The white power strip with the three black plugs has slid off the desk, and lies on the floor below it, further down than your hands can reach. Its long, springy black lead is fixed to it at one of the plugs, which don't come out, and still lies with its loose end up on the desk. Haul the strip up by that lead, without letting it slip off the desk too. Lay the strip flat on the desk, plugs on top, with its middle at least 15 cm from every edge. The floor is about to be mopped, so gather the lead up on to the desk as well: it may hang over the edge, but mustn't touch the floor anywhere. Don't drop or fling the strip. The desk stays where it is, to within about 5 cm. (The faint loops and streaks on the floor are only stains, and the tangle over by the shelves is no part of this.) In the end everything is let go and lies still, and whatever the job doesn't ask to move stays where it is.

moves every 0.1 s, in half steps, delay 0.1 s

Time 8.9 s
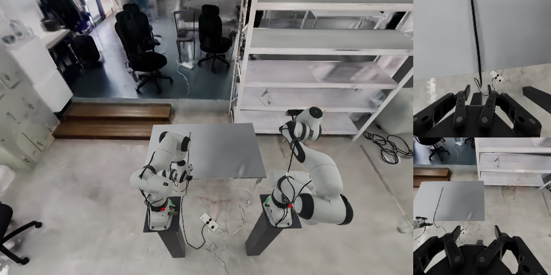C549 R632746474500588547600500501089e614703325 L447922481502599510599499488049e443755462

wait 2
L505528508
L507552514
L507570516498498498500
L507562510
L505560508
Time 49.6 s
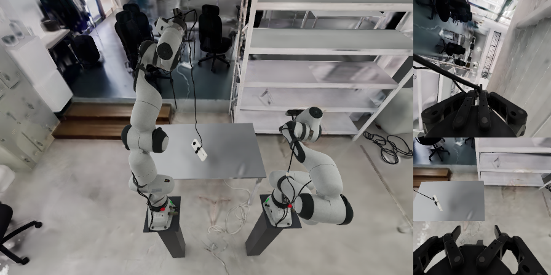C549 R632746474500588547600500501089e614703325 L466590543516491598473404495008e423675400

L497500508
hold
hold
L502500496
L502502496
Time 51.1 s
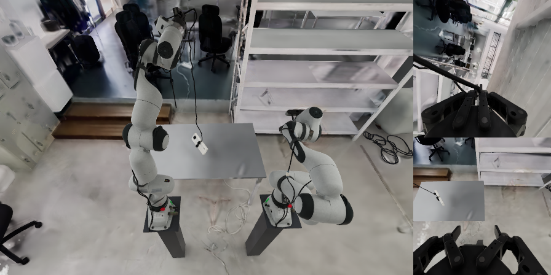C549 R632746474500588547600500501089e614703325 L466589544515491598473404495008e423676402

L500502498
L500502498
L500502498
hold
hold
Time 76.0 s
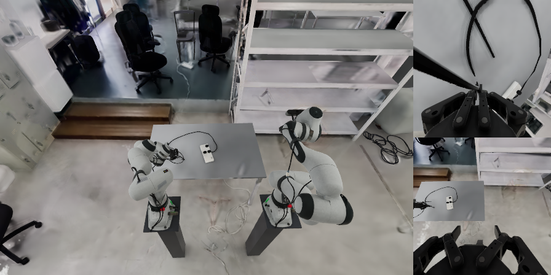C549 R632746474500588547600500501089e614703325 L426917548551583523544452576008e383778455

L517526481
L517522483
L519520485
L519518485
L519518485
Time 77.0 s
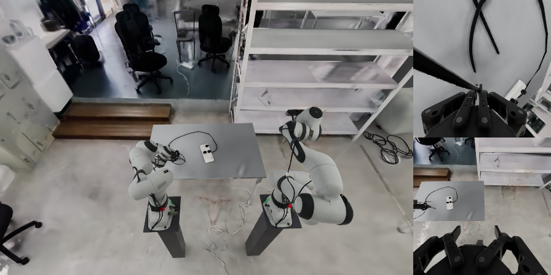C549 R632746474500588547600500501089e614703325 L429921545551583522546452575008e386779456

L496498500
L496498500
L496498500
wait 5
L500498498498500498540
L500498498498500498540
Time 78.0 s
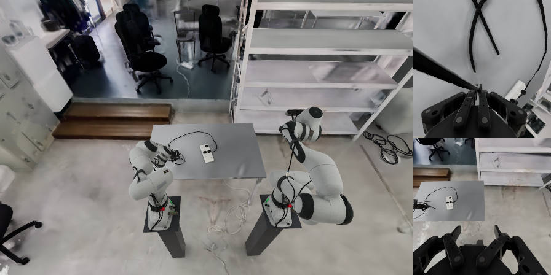C549 R632746474500588547600500501089e614703325 L428921546551583522546452575008e386779456

L500498498498500498540
L502498498498500500540
L504498500498500500530
L504498500500500500517
L504498500
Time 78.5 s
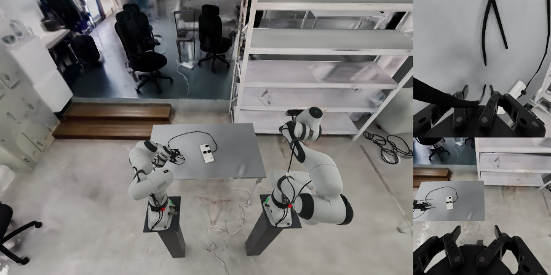C549 R632746474500588547600500501089e614703325 L428921545551583522545452575063e386779456

L504498500
L504498500
L504498500
L504498500
L504498500
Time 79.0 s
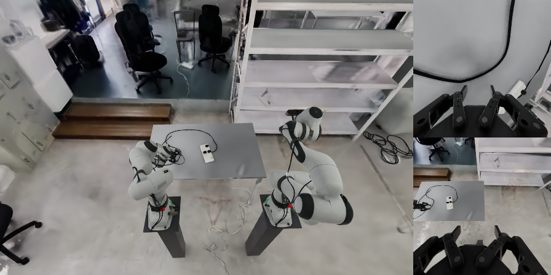C549 R632746474500588547600500501089e614703325 L428921545551583522545452575063e386779456

L502498500
L502498500
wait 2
L500480496
L499462490
L498418476
L495378460
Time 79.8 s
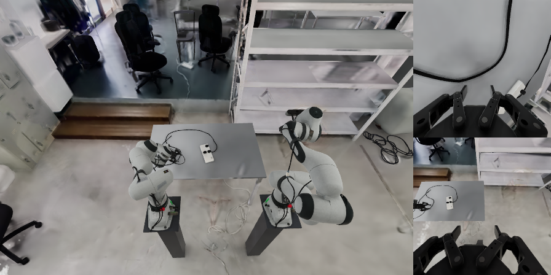C549 R632746474500588547600500501089e614703325 L429919546551583523545451575063e384775456

L492346446
L488328433494502498500
L488368435492502499500
L487370431492502501500
L492370432494500500500e472352470
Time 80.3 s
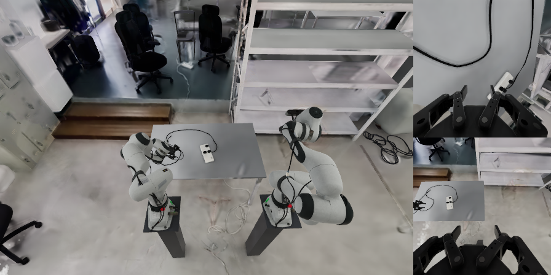C549 R632746474500588547600500501089e614703325 L428895541552583523546451574063e376754454

L496356434
L496342432
L491332430
L487330429
L486376441
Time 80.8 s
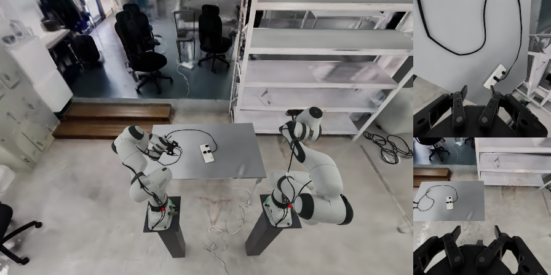C549 R632746474500588547600500501089e614703325 L429870534553582523544450575063e373733448

L487424453496502504500
L492464468
L499484482
L501490492
L500490496
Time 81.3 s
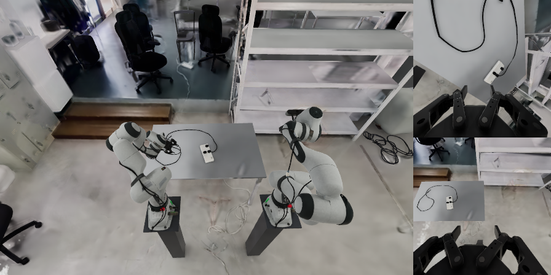C549 R632746474500588547600500501089e614703325 L427862528551583522546452575063e372721443

L498488498
L498488500
L498488500
L498490500
L500494500
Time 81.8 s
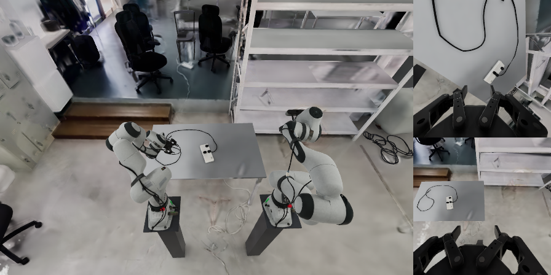C549 R632746474500588547600500501089e614703325 L427861528551583522545452575063e372720443

hold
hold
hold
hold
hold
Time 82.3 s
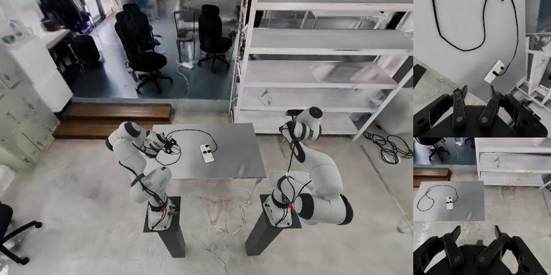C549 R632746474500588547600500501089e614703325 L427860528551583521545453575063e372720442

hold
hold
hold
hold
hold
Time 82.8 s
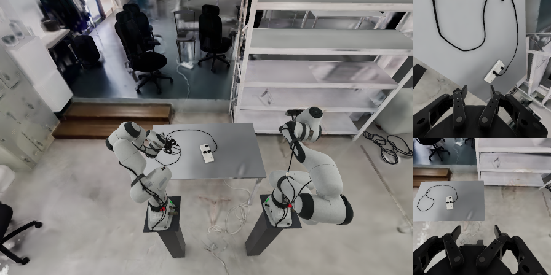C549 R632746474500588547600500501089e614703325 L427860528551583521545453575063e372720442

hold
hold
hold
hold
hold
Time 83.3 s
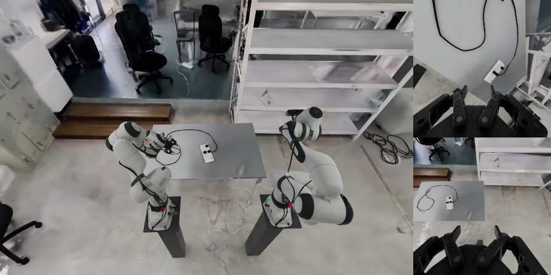C549 R632746474500588547600500501089e614703325 L427860528551583521545453575063e372720442

done
